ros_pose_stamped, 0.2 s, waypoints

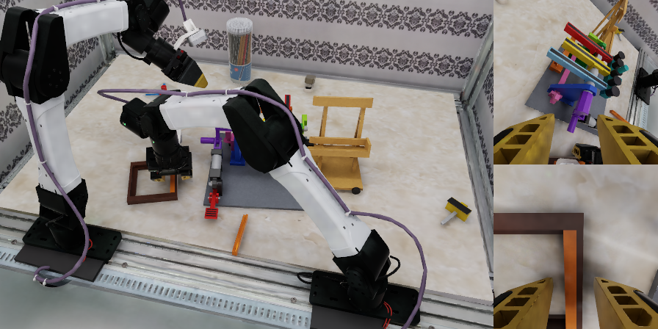R 216 156 17, 24 9 -97, 34 -94 0, 39. L 348 112 207, 8 -78 -62, -77 -44 45, 40. Camera -433 -181 755, 69 17 -70, 23 -97 -1
right_pose: {position: {x: 0.2158, y: 0.1561, z: 0.0172}, orientation: {x: -0.976, y: -0.173, z: -0.128, w: 0.025}}
right_gripper: {position: 0.0387}
left_pose: {position: {x: 0.3479, y: 0.1118, z: 0.2068}, orientation: {x: 0.820, y: -0.372, z: 0.218, w: 0.376}}
left_gripper: {position: 0.0405}

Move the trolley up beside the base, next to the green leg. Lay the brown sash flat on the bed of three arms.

right_pose: {position: {x: 0.2149, y: 0.1560, z: 0.0165}, orientation: {x: -0.977, y: -0.173, z: -0.125, w: 0.021}}
right_gripper: {position: 0.0000}
left_pose: {position: {x: 0.3479, y: 0.1117, z: 0.2069}, orientation: {x: 0.820, y: -0.372, z: 0.218, w: 0.376}}
